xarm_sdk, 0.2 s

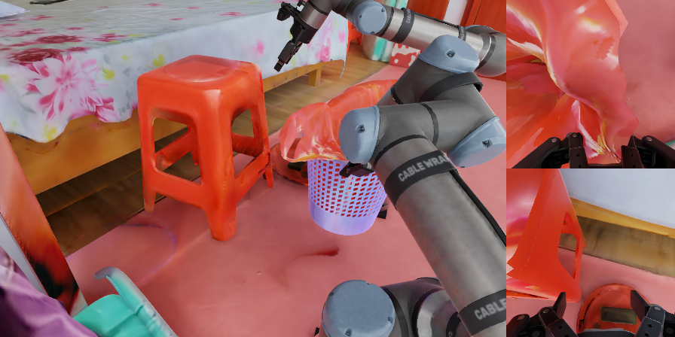R 370 -372 431, 50 -1 -87, -2 -100 0, 87. L 80 44 355, 41 -23 -88, -17 93 -32, 38. Camera 49 693 761, 30 -77 -56, -93 -37 0
right.set_servo_cartesian([369.6, -372.2, 430.9, -179.9, -29.9, -1.1])
right.set_gripper_position(846)
left.set_servo_cartesian([80.0, 43.8, 354.9, -160.1, 19.8, -162.6])
left.set_gripper_position(367)

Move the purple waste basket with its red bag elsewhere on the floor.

left.set_servo_cartesian([-8.8, 25.9, 289.1, -159.5, 19.9, -184.7])
left.set_gripper_position(0)
